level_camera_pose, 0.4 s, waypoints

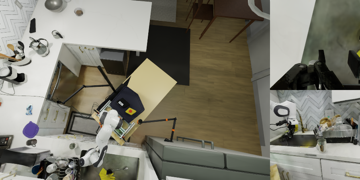R -390 1699 -312, 29 96 -7, 11 -10 -99, 39. Camera 1781, 0 96 28, 100 0 0
R402925172529596493511490401039

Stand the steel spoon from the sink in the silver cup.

R424951150536593505511500401039
